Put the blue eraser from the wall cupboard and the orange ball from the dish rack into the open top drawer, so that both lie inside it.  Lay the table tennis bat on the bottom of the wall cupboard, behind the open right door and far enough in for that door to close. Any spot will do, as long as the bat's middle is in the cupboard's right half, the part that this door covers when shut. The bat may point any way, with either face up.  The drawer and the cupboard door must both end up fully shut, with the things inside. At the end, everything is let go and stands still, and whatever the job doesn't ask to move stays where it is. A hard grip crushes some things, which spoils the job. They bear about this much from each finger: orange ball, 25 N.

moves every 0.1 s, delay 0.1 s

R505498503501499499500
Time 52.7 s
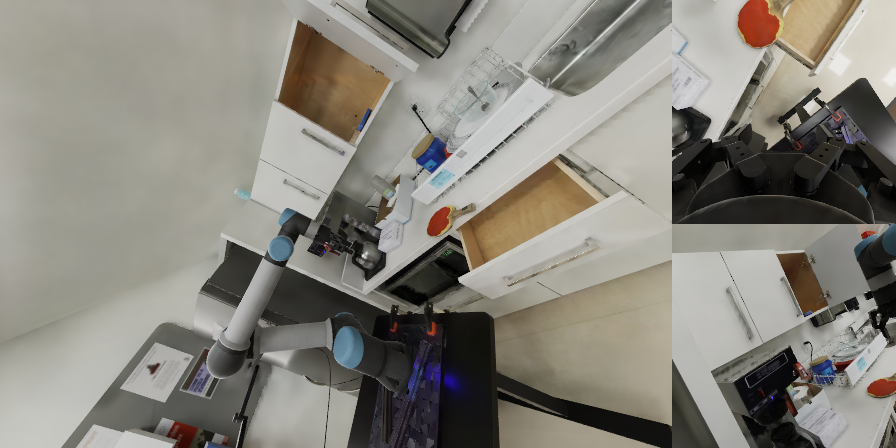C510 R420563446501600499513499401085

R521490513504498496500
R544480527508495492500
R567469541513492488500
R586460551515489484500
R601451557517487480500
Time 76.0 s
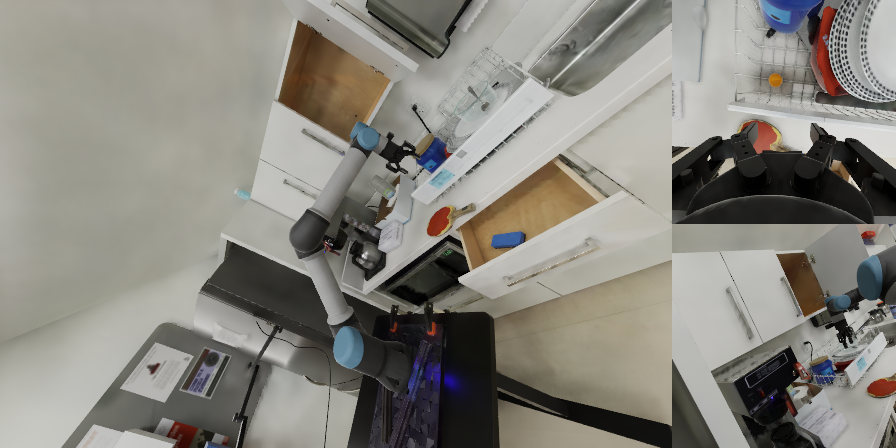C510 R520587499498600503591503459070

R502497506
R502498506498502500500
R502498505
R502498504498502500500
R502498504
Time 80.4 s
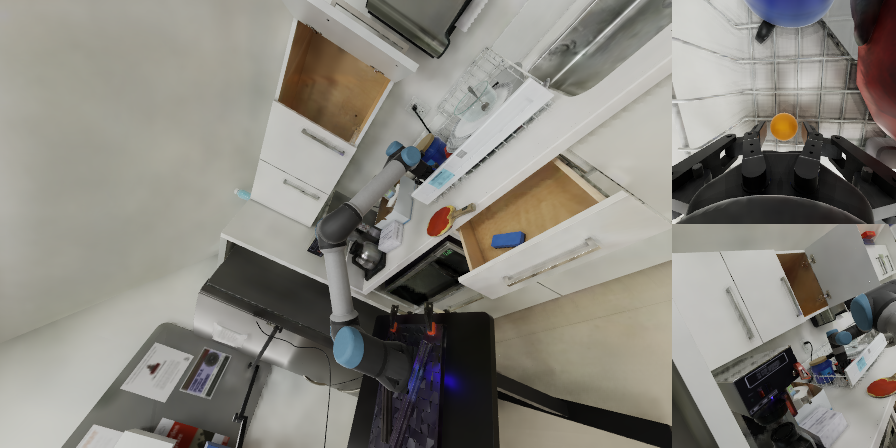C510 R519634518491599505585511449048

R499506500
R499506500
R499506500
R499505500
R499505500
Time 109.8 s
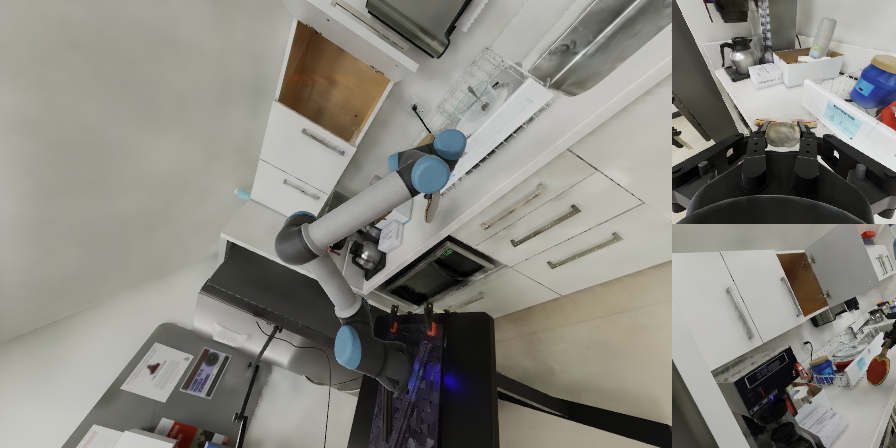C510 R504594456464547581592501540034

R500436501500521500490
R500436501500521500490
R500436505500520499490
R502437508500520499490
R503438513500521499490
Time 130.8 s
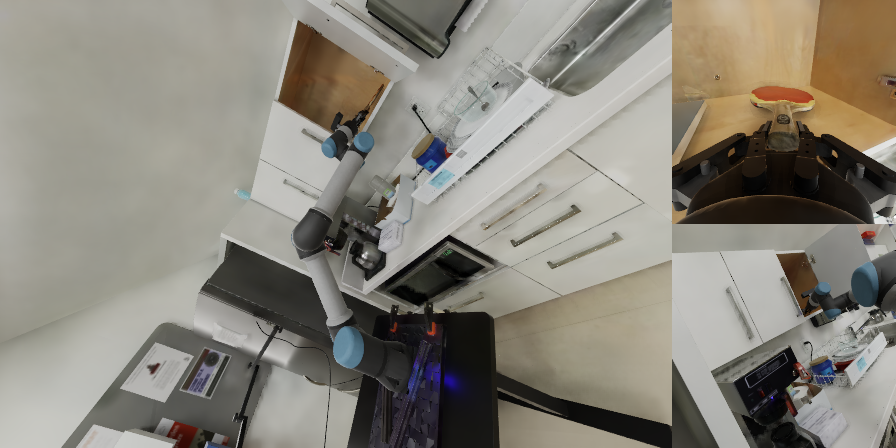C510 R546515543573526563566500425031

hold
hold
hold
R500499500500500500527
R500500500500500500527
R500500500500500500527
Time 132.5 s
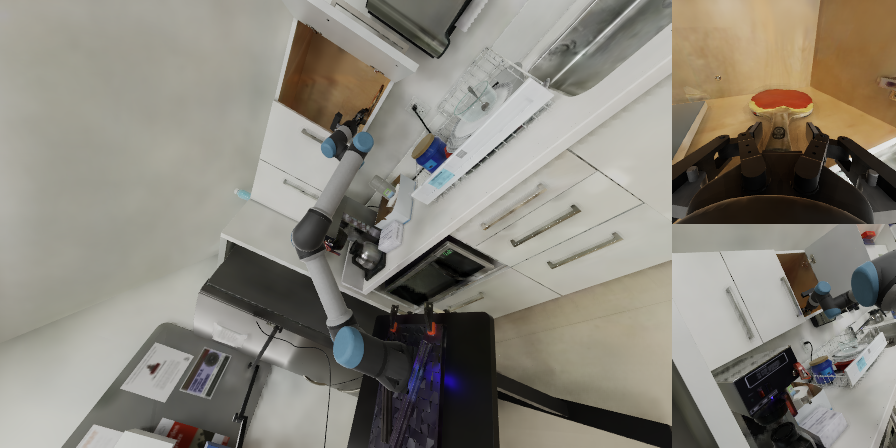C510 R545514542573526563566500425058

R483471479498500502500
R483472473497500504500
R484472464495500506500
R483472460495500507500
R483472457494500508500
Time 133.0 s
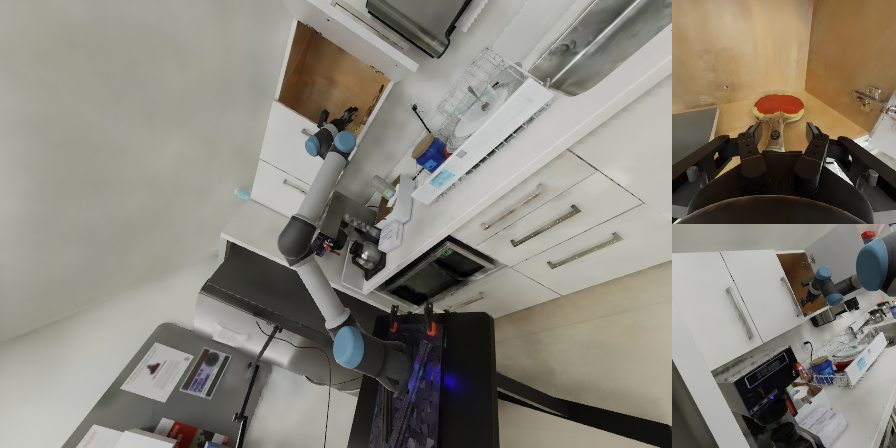C510 R538501531571532562566500425058

R483472458494500508500
R483472458493500508500
R483472458493500508500
R490483472496500505500
R496493487
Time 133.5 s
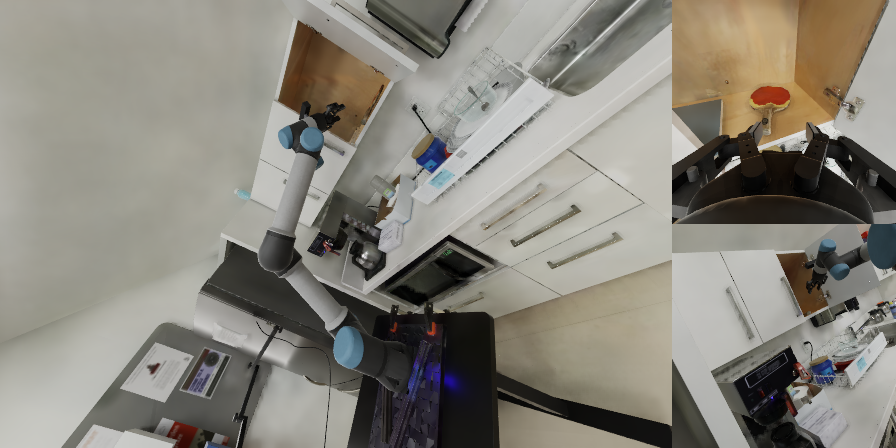C510 R530487511567547558566500425058

R501501499
hold
R502502500
R502502500
R501502500
R501502500
R501502500
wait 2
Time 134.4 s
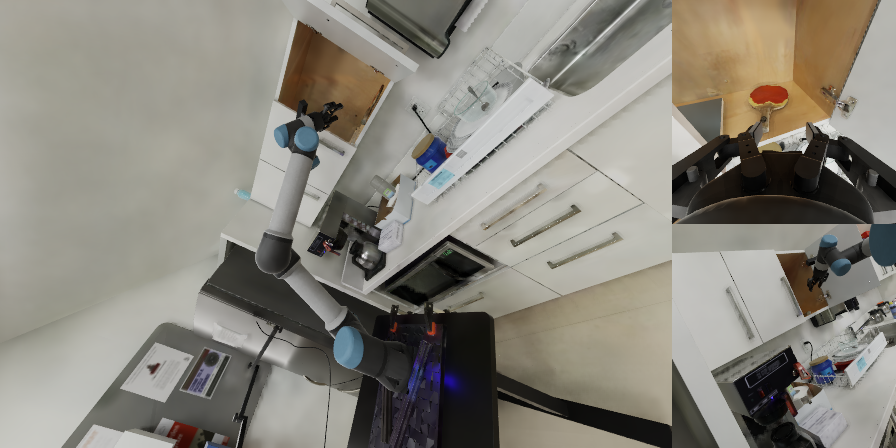C510 R530487511567547558566500425058

R505505493499500500500
R515515472496499501500
R527529442493497503500
R534540412491495505500
R534547390492493506500
R529549375494493506500
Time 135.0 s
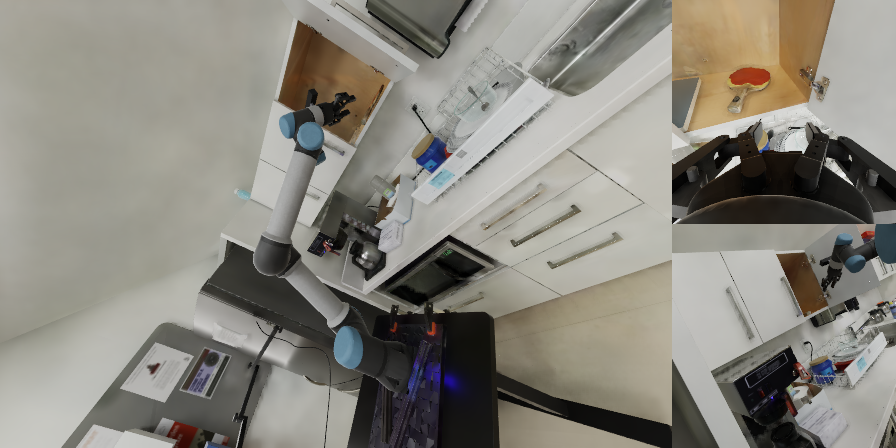C510 R543501484561556556570496428058

R519547368497493505500
R509542370500494503500
R499534379503495501500
R493525396504497499500
R490517420504498498500
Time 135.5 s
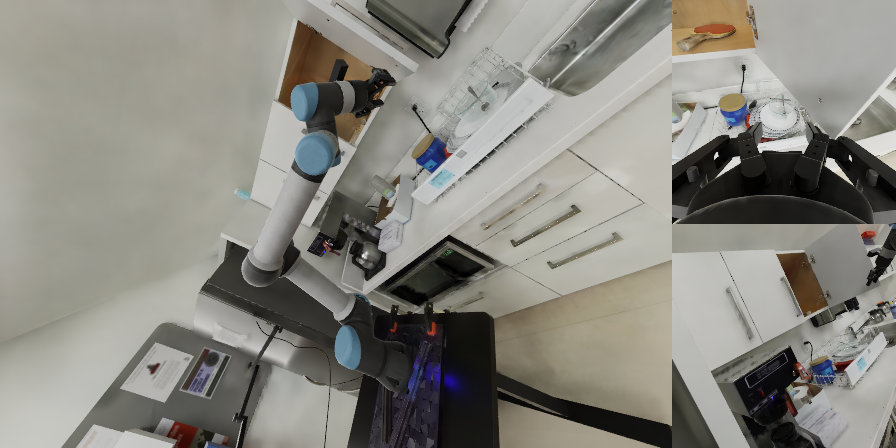C510 R550519428553558562576500435058

R492509451503499498500
R495503479
R498499496
R498499500
R498499501
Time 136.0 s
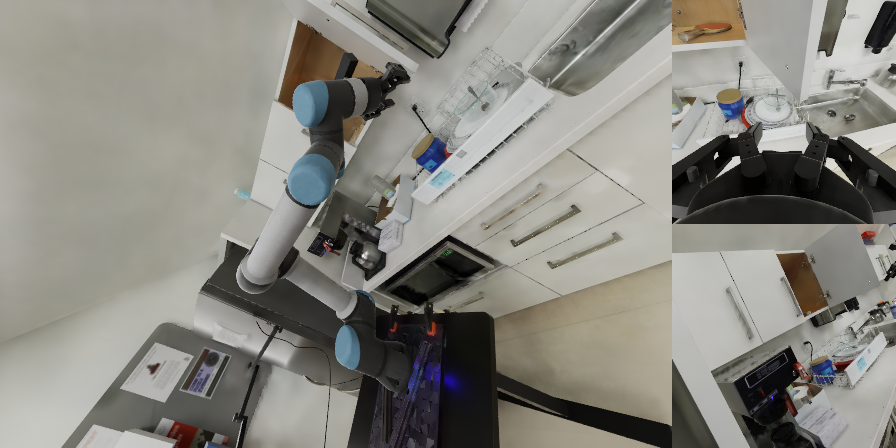C510 R548521415554556564577500436058

hold
R499499501
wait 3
R505501499500499500500
R511502498500498500500
R516502497500497500500
R517502497
R517503497500497500500
R518504498500497500500
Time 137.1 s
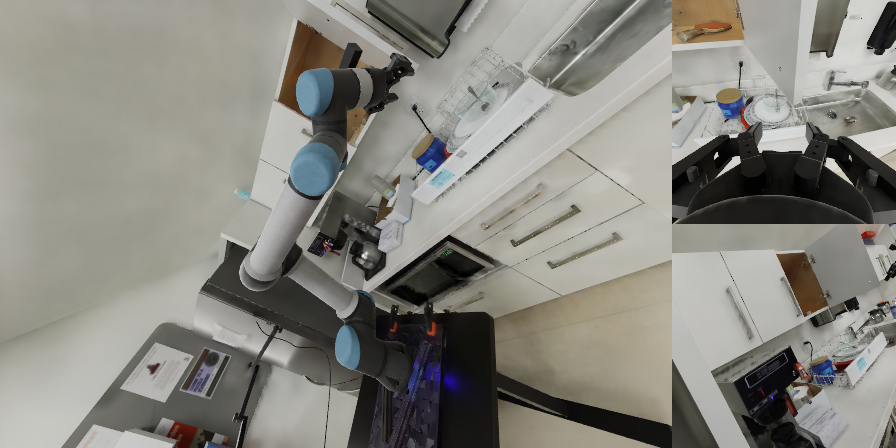C510 R554522414552556565578500438058

R518504498500496500500
R518503497
R512503498
R512502498500498501500
R514502499500497501500
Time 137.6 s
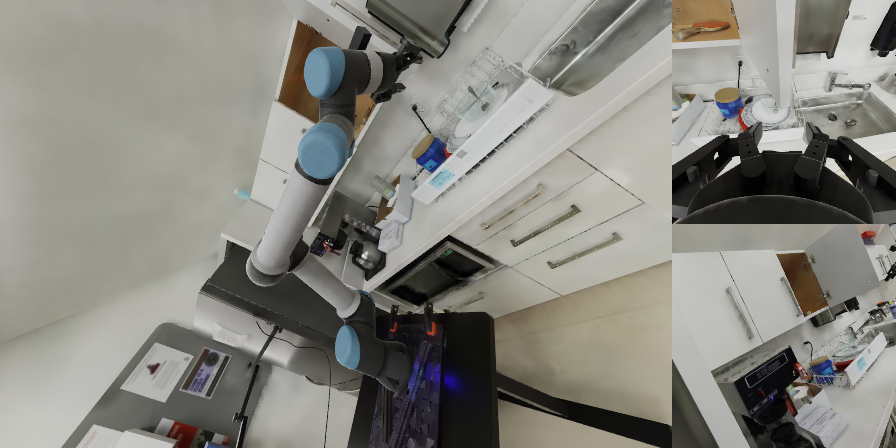C510 R560522413549556567581500441058

R518502498500496500500
R518503498501497500500
R518502498501497500500
R518502498500497500500
R518502498500497500500
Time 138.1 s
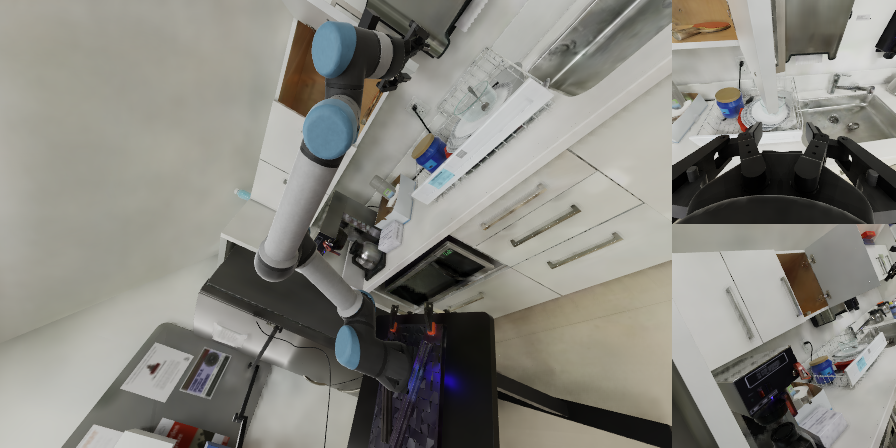C510 R567522413546556569583500445058

R516502498
R516502499500497500500
R517503500
R518503501500497500500
R518503501501498500500
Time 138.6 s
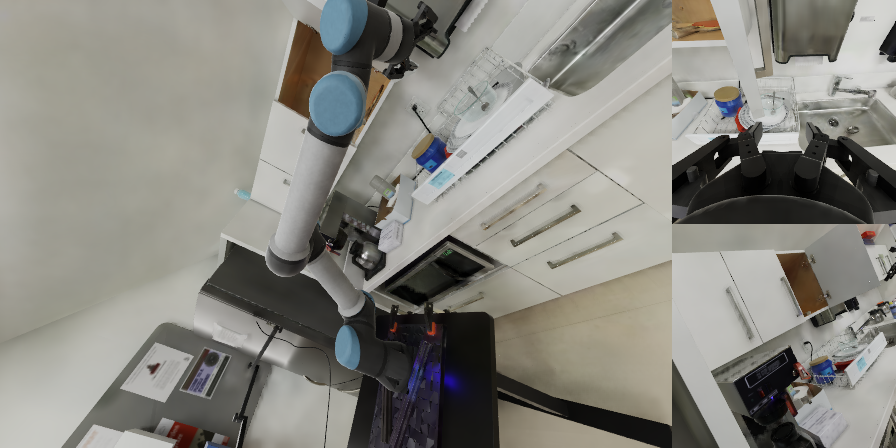C510 R574522412543556571585500448058

R518502501501497500500
R518502501500497500500
R517502501
R513503507
R510504512
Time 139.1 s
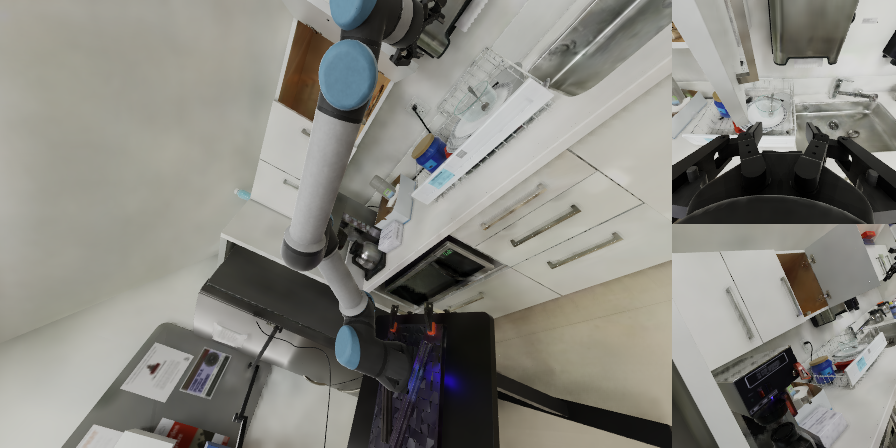C510 R581522413541556572587499451058

R508504516
R508503515
R507503514
R499503510
R492503507
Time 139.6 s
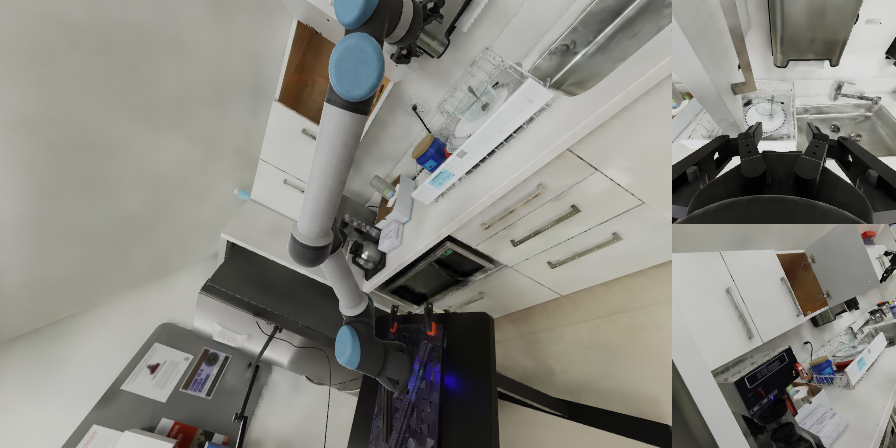C510 R583522419541556572587500451058

R486503505
R485501505
R484500505500499500500
R484499505
R484499505
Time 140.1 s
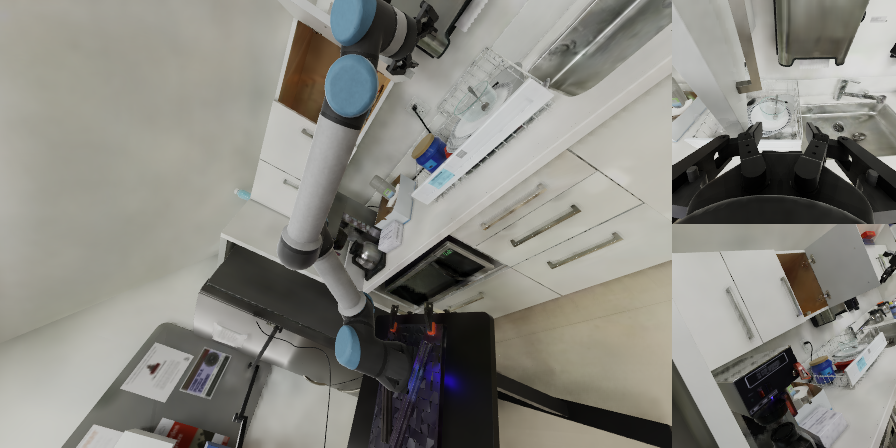C510 R576523421540556572588500452058

R488499504
R488499504
R487499505
R484499506
R484499507
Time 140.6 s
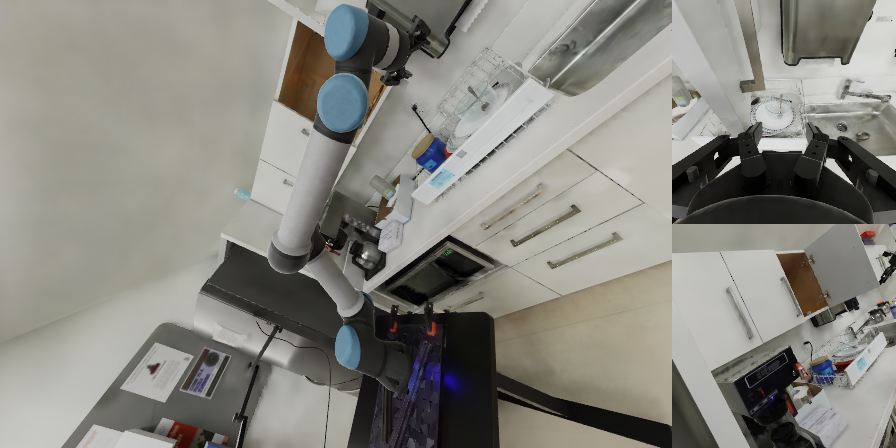C510 R570523423540556572588500452058

R485499507
R485499507
R485499506
R484499507
R490499505
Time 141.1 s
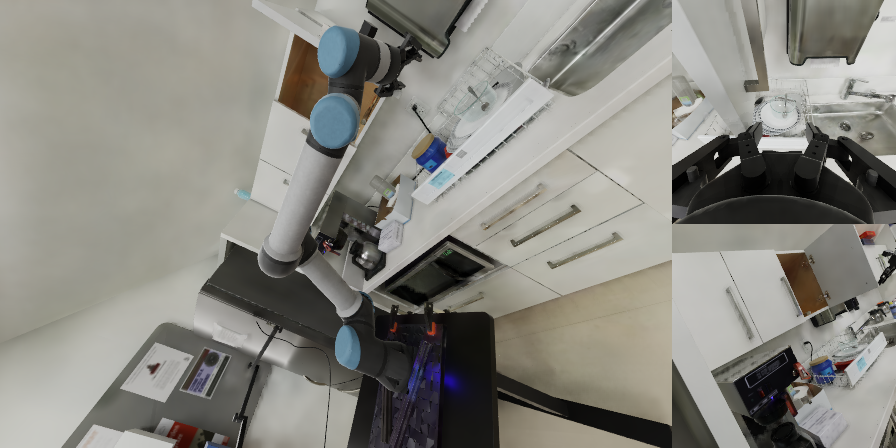C510 R563523425540556572588500452058

R490499506
R489499506
R485500509
R486499509
R486500509
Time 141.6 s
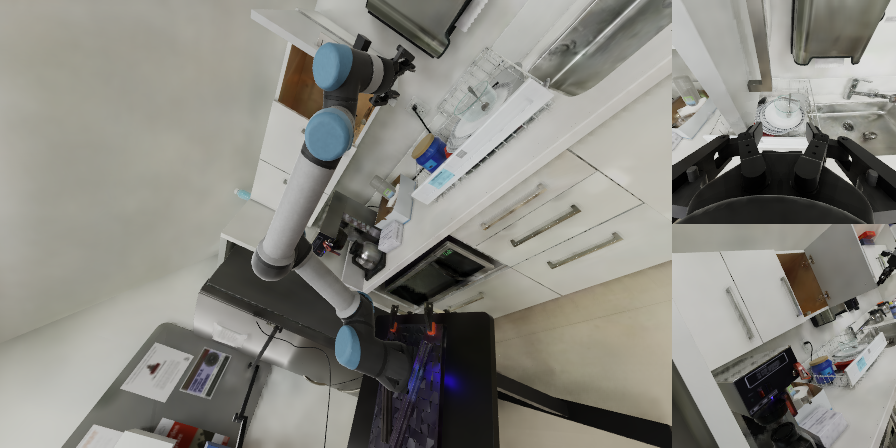C510 R557523428540556572588500452058

R486499509
R485500509500499500500
R485499509
R486500510
R487499511
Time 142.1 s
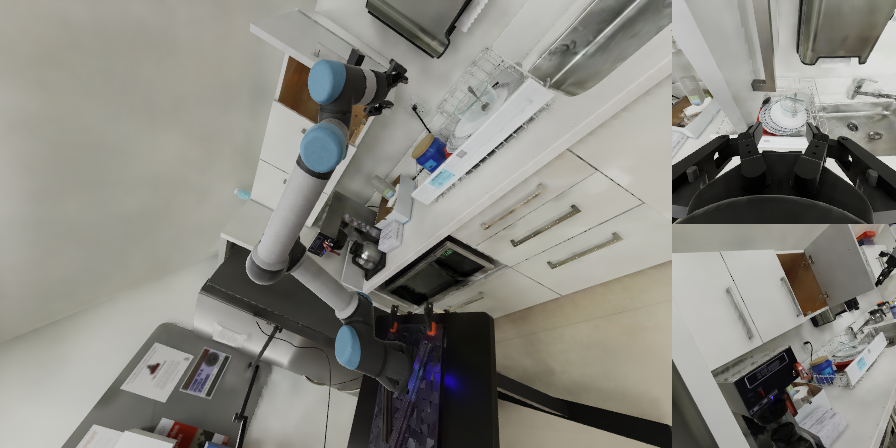C510 R551523431539556573588500452058

R487499511
R487499511
R487500511
R487500511
R487500511
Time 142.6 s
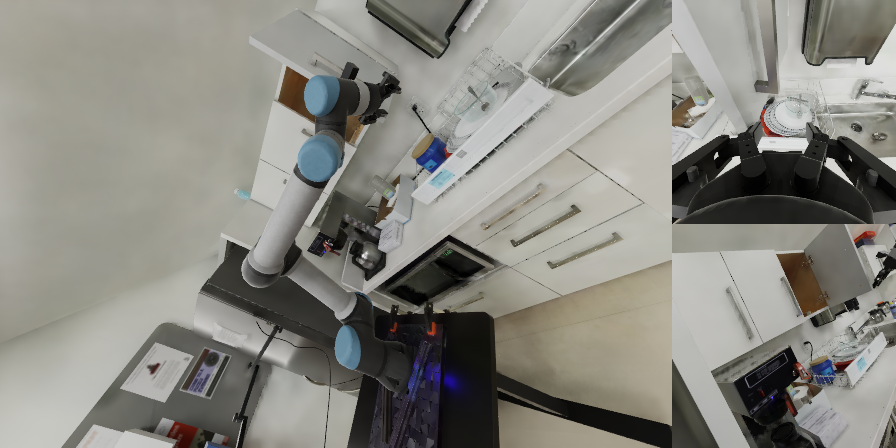C510 R545523435539556573588500452058

R487499511
R487499512
R488500512
R488500513
R488500512500501500500
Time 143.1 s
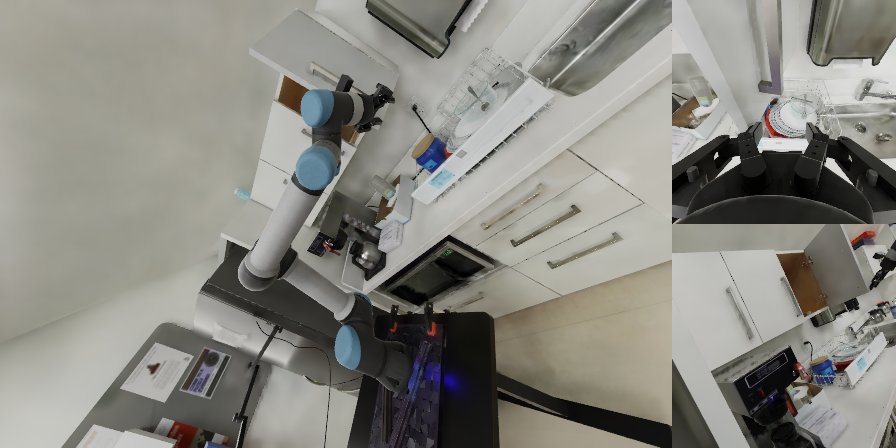C510 R539523440539556573588500452058

R488499512
R488500512
R489500513500501500500
R489500512
R490500512500502500500
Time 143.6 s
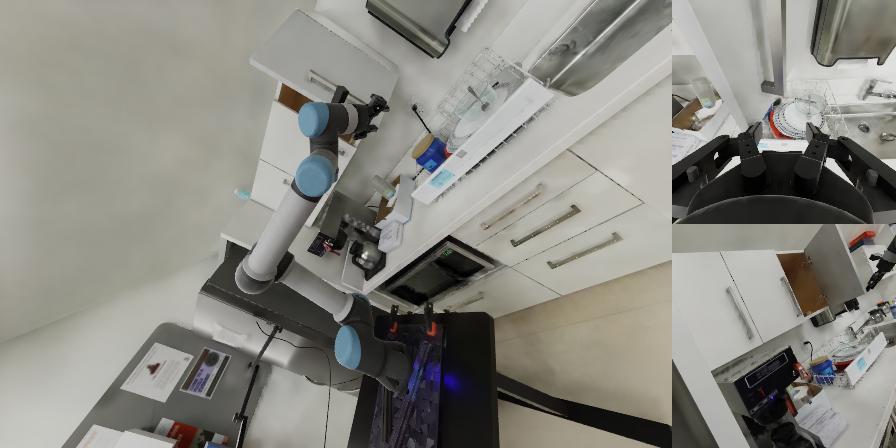C510 R533523446540556572587501451058

R490500513500502499500
R490500514500503499500
R490500514
R490500513500503500500
R490500514
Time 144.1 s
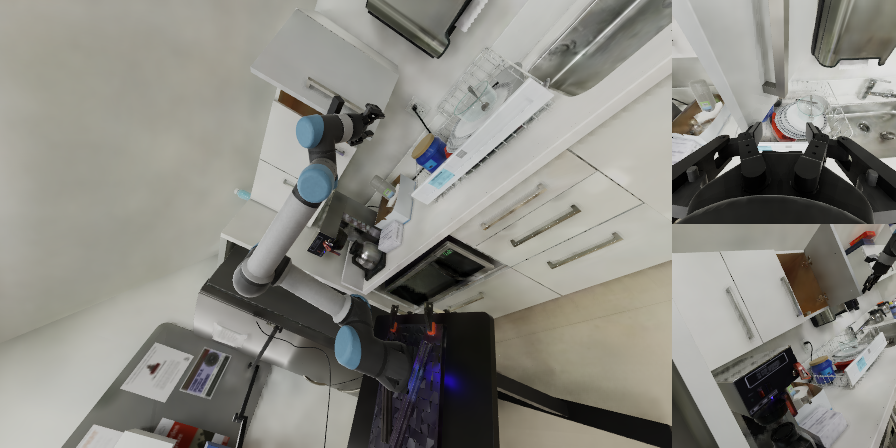C510 R529523451543556571585500448058

R490500514500503500500
R491499512
R491500512500502500500
R492500513500502500500
R492500515500503500500
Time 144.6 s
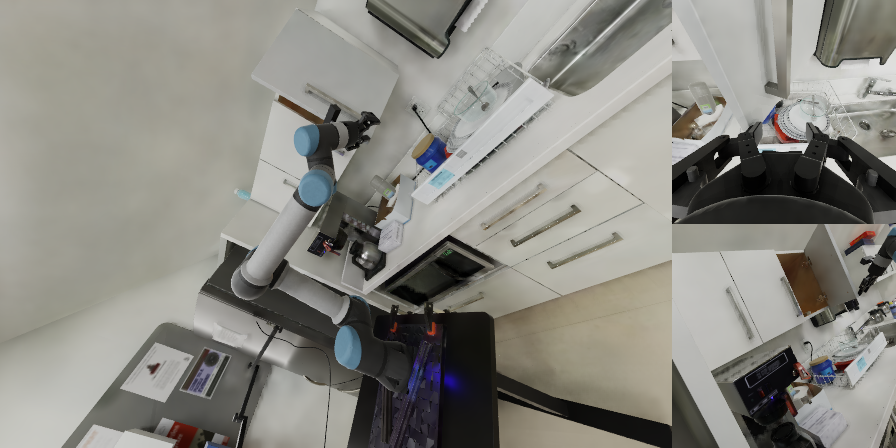C510 R524523456546556569583500445058

R492500515
R492500515500503500500
R492500515
R492499515500503500500
R493500513
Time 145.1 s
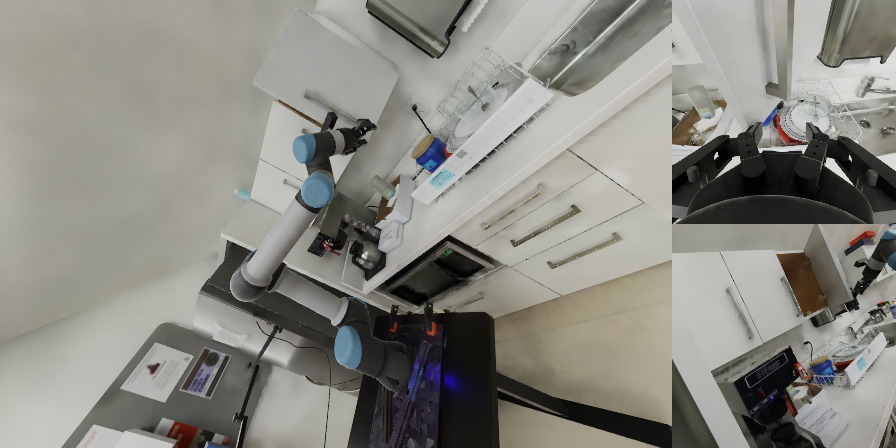C510 R521523462548556567581500442058

R493500514500502500500
R494500514500502500500
R494500516500503500500
R494500516
R494500516500503500500
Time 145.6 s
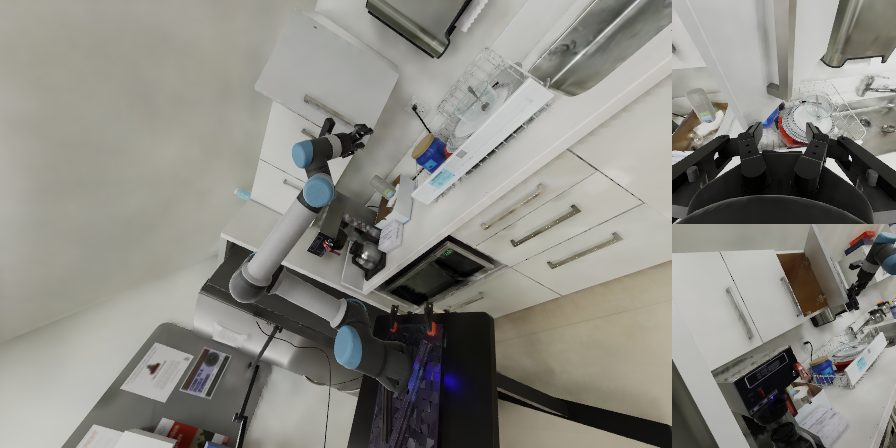C510 R518523469551556565579500438058

R494500516
R494500516500503500500
R495500514
R496500514500502500500
R497500515500502500500
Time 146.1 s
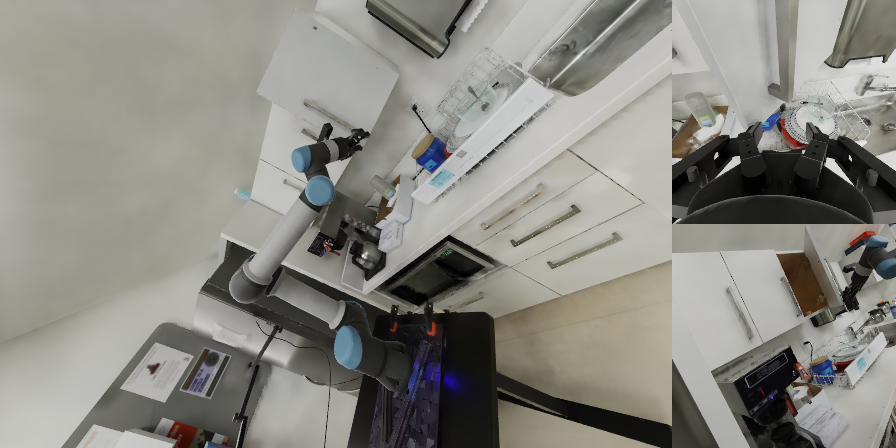C510 R515523475553556563577500436058

R497501517500503500500
R497501517
R497501517500503500500
R498501517
R498501517500503500500
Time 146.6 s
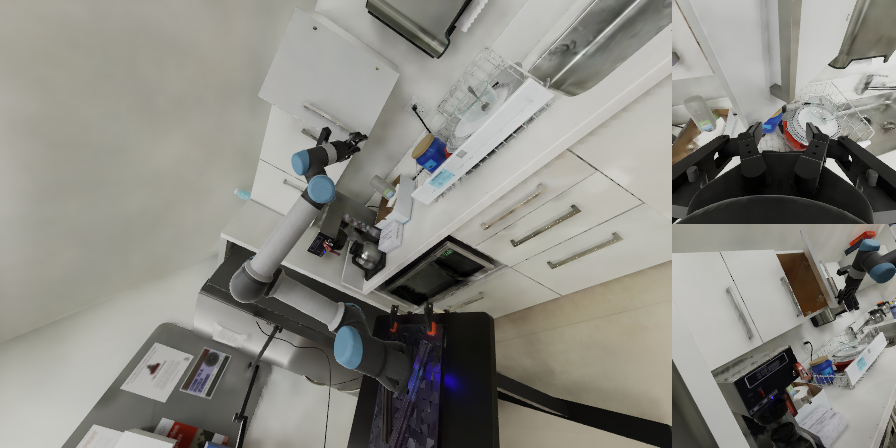C510 R513523482555556561574500433058

R499501514
R499501514500502500500
R501500515500502500500
R501500518501503500500
R501500518501503500500
